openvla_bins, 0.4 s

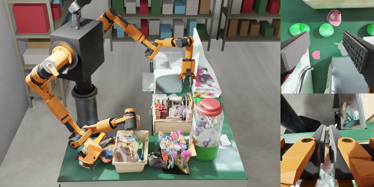R -41 195 1860, 2 33 94, 100 2 -3, 5. L 310 -51 2162, 1 85 52, -100 0 1, 51. Camera 1317, 0 -83 -56

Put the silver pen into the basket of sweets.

128 101 119 128 128 128 0 128 128 128 128 128 128 185
